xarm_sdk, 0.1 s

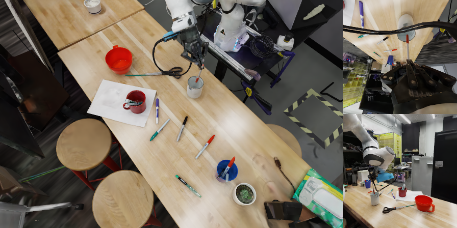R 395 156 217, 12 70 -70, -99 16 -1, 6. Camera 886 531 962, -30 -34 -89, -75 66 0
arm.set_servo_cartesian([394.7, 155.9, 217.3, -179.3, 45.5, -98.7])
arm.set_gripper_position(60)

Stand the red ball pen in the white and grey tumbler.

arm.set_servo_cartesian([397.8, 155.2, 170.5, -180.2, 44.7, -99.1])
arm.set_gripper_position(0)
